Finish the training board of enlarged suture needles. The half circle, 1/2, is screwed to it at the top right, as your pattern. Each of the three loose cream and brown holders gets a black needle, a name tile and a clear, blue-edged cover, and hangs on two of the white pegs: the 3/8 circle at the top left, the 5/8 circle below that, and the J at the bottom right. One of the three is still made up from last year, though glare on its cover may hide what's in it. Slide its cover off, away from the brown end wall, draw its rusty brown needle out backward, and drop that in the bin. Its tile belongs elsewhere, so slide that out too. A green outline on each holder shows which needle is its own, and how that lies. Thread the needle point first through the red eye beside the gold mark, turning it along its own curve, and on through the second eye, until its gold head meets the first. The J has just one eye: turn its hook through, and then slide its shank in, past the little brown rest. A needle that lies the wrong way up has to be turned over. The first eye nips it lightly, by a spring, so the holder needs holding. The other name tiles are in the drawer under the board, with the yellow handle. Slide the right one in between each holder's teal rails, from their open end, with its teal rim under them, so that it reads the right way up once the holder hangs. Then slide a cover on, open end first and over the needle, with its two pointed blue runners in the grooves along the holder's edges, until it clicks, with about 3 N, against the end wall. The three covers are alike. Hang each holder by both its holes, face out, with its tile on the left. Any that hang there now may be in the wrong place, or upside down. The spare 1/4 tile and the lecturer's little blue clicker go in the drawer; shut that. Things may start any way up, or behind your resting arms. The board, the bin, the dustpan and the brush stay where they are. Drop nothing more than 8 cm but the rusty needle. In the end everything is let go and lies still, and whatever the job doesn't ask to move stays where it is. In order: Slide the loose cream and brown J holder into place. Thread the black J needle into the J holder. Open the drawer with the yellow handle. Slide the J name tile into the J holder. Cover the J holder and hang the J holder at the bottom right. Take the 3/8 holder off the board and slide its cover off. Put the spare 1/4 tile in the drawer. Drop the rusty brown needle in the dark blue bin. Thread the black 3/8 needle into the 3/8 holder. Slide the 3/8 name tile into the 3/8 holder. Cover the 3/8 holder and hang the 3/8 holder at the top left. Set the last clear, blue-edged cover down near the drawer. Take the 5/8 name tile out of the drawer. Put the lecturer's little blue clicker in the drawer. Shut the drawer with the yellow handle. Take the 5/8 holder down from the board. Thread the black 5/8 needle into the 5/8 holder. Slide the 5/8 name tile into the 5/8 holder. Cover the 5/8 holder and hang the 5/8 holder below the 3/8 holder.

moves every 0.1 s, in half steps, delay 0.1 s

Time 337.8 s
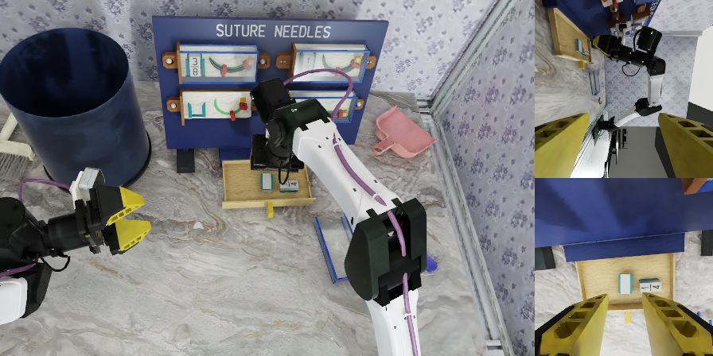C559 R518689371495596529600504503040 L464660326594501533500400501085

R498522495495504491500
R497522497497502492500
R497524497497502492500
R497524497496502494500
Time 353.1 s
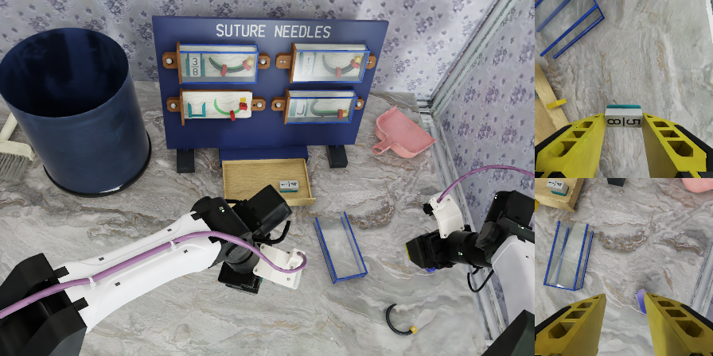C559 R597691332476589539588502548046 L512694314524597505469512406041

R553528488480452481500 L482532497501552553490
R533522484483462489500 L483544495501544544490
R522518483487470495500 L477554492499538539490
R509514480488480502500 L468558489498526530490
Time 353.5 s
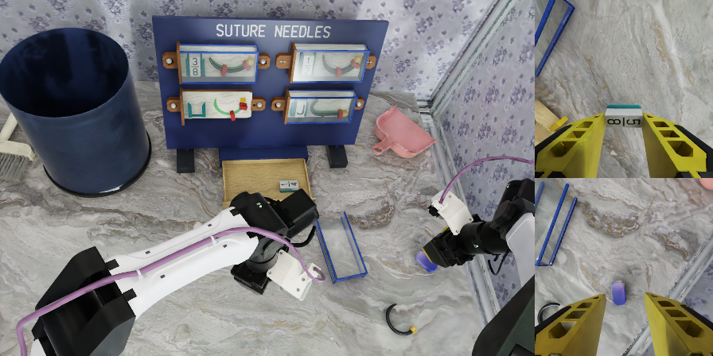C559 R604694333480593531577495563046 L514698314511599503451508413041

R502512481490488504500 L472556495497518523490
R497510481491494507500 L474546495499512517490
R496510483490498509500 L475546494498510514490
R495508485492500509500 L476540494498508514490
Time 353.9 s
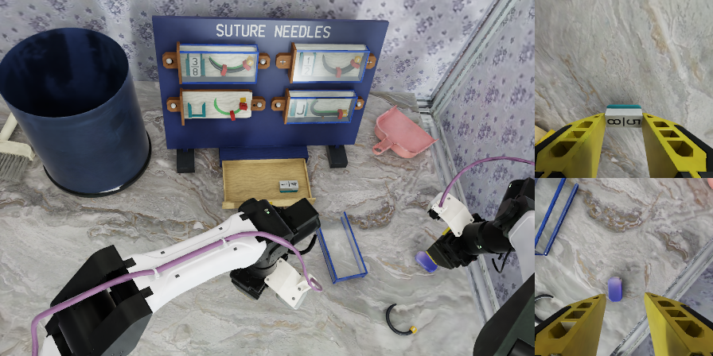C559 R605694333481594529573494568046 L512705313504600502445503417041

R495508485492500509500 L482530497500508511490
R495508487492500509500 L485524500500508511490
R493504491495500507500 L486522498500508511490
R493500497498500506500 L486520498500506511490
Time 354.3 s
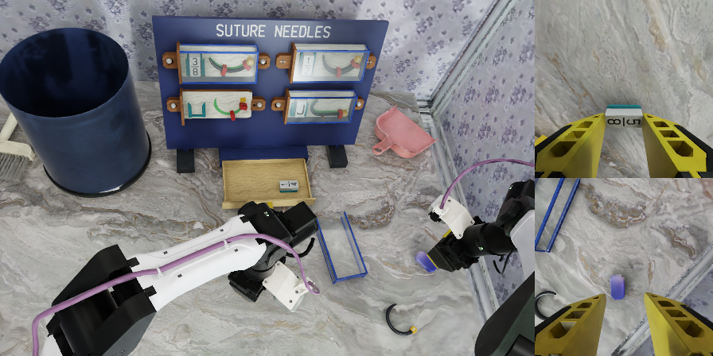C559 R606695331479594526573498568046 L512706313503600501444503417041

R494498499 L486520498500506511490
R496498500 L486516498501506509490
R497498503 L488510497499504506490
R497498503 L491504496
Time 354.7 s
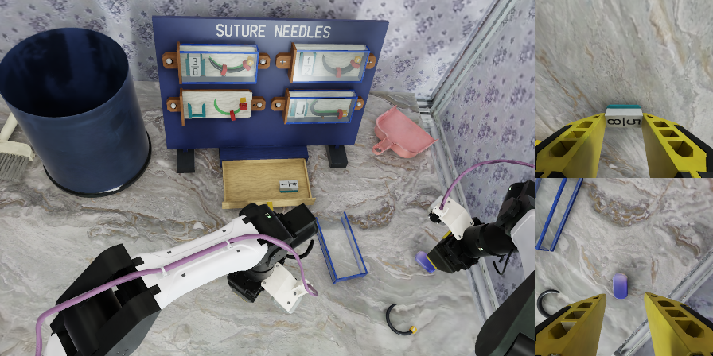C559 R605695330478595524573499568046 L511708313500600502442502418041

R497498503 L493502495
L495502496
L495502496
L495500496
